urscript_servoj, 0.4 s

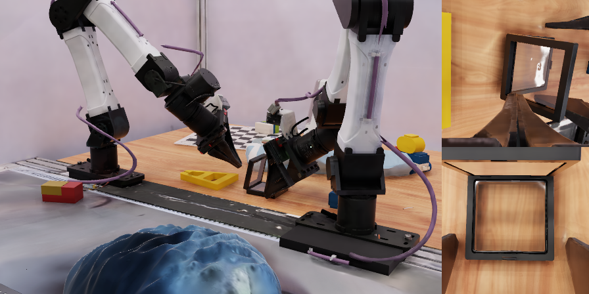R joints 37 78 19 9 -44 -40, 145 -75 21, -5 82 -57, 100 6 -1, 86. L joints -77 71 27 -4 -30 -89, 123 18 67, 62 -43 -66, 16 -75 64, 0. Camera -823 -605 365, 80 56 -23, 58 -82 0
servoj([0.6527, 1.3682, 0.3314, 0.1585, -0.7602, -0.6895]) # right
rq_move(1) # right
servoj([-1.3362, 1.2428, 0.4672, -0.0691, -0.5302, -1.5454]) # left
rq_move(255) # left

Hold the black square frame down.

rq_move(0) # right
servoj([-1.3280, 1.2619, 0.4586, -0.0327, -0.5177, -1.5364]) # left
